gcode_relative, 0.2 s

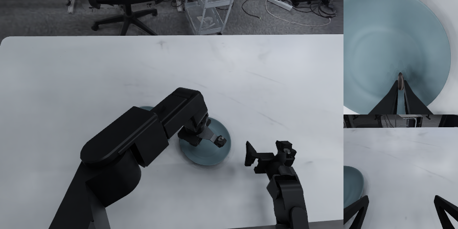R 425 -303 72, 92 -3 -38, -3 -100 0, 99. L 468 -87 30, -11 -15 -98, -77 64 -1, 8. Camera 203 55 755, 45 -8 -89, -7 -100 6

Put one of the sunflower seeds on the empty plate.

T2 G91 G1 X-0.8 Y0.8 Z-0.5 A0.2 B0.0 C0.3 S6.9
